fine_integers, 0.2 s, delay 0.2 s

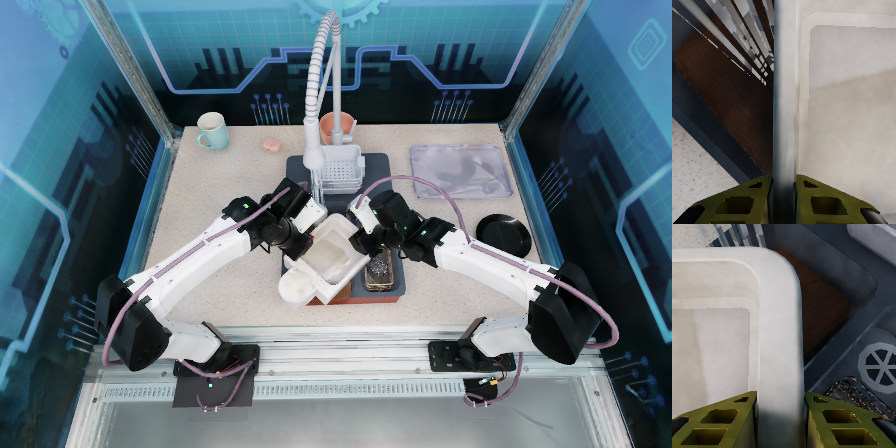R 261 -40 152, 44 51 -74, 72 -69 -6, 20. L 234 95 170, 28 -27 -92, -69 -72 0, 10. Camera -166 13 940, 50 0 -86, -1 -100 -1
26069,-3981,15245,-24586,-10115,-9144,2014,23395,9489,17009,27303,-11022,5550,991

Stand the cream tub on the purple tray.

26065,-3975,15245,-24595,-10131,-9165,0,23356,9534,16981,27262,-10976,5543,3412
